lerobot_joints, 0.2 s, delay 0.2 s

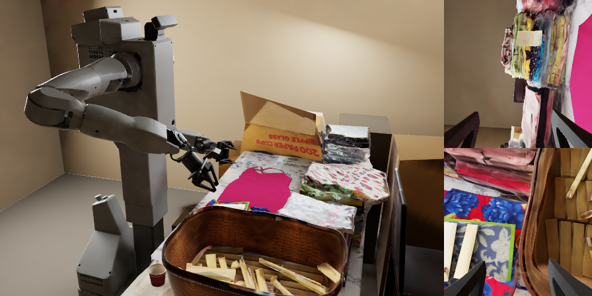R joints -50 -88 76 121 -94 -23 -25, 522 -368 315, 66 14 -74, 21 -98 1, 57. L joints -36 9 -1 -118 -80 -19 -6, 407 171 222, 93 -38 -2, -6 -9 -99, 68. Camera 1041 -1637 961, -34 88 -34, 93 36 0
{"right_j1.pos": -50.2, "right_j2.pos": -88.1, "right_j3.pos": 75.6, "right_j4.pos": 121.1, "right_j5.pos": -94.2, "right_j6.pos": -23.2, "right_j7.pos": -24.7, "right_grip.pos": 63, "left_j1.pos": -35.9, "left_j2.pos": 9.0, "left_j3.pos": -0.5, "left_j4.pos": -117.7, "left_j5.pos": -79.8, "left_j6.pos": -18.7, "left_j7.pos": -6.3, "left_grip.pos": 75}

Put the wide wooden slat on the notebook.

{"right_j1.pos": -52.9, "right_j2.pos": -87.7, "right_j3.pos": 73.3, "right_j4.pos": 105.4, "right_j5.pos": -86.4, "right_j6.pos": -33.9, "right_j7.pos": -10.8, "right_grip.pos": 64, "left_j1.pos": -35.7, "left_j2.pos": 9.0, "left_j3.pos": -0.5, "left_j4.pos": -117.7, "left_j5.pos": -79.7, "left_j6.pos": -18.7, "left_j7.pos": -6.3, "left_grip.pos": 76}
